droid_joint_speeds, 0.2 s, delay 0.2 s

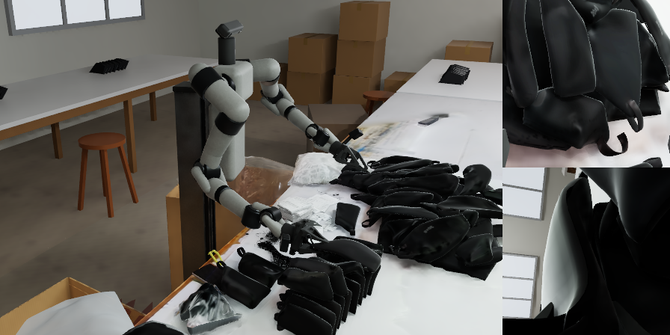R joints 37 -2 35 -118 85 22 -6, 442 -393 105, 96 -26 -12, -16 -16 -97, 30. L joints -3 63 -36 -125 68 -2 9, 507 119 183, 80 -49 -34, -33 -83 44, 89. Torso joints 679. Base. Camera 592 -1799 861, -24 91 -34, 97 25 0

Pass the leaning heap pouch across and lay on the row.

[0.00, 0.00, 0.00, 0.00, -0.01, -0.01, 0.00, 1.00, 0.14, 0.19, 0.04, -0.12, -0.50, -0.04, 0.45, 0.00, 0.000, 0.000, 0.000, 0.00]
